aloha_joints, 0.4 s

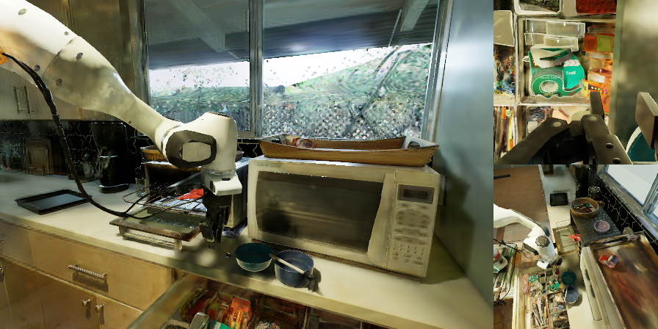R joints -9 8 -15 -118 11 126 49, 531 -214 104, 3 12 -99, 99 15 5, 30. Camera 37 -594 433, 86 48 -18, 49 -87 0
[-0.166, 0.140, -0.270, -2.062, 0.199, 2.203, 0.860, 0.34]

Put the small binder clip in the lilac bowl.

[-0.105, 0.312, -0.257, -1.863, 0.131, 2.186, 1.048, 0.34]
